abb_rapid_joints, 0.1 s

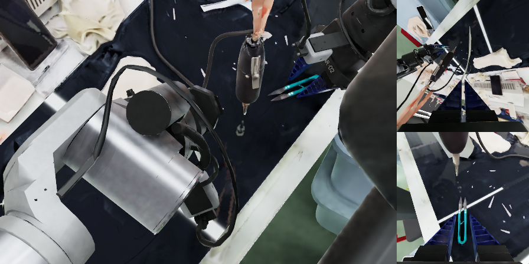R joints 13 -63 8 -109 -90 49 -154, 270 -280 14, 30 56 -77, 88 -47 0, 36. L joints -118 67 -94 -127 95 39 -150, 328 -25 272, 17 -47 -86, 54 78 -32, 9. Camera 129 190 943, 23 -29 -93, -78 -62 0
T_ROB_R: MoveAbsJ [12.7,-62.5,7.7,-108.7,-89.6,48.8,-154.3], vmax, fine, tool0;
T_ROB_R: g_MoveTo 35.8;
T_ROB_L: MoveAbsJ [-117.5,66.6,-94.1,-127.1,95.3,39.4,-150.4], vmax, fine, tool0;
T_ROB_L: g_MoveTo 8.6;

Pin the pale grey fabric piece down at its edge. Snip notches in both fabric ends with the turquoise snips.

T_ROB_R: MoveAbsJ [14.6,-64.1,5.5,-110.4,-91.1,49.2,-154.1], vmax, fine, tool0;
T_ROB_R: g_MoveTo 36.3;
T_ROB_L: MoveAbsJ [-115.4,68.8,-93.5,-129.0,92.3,41.2,-150.8], vmax, fine, tool0;
T_ROB_L: g_MoveTo 0.0;
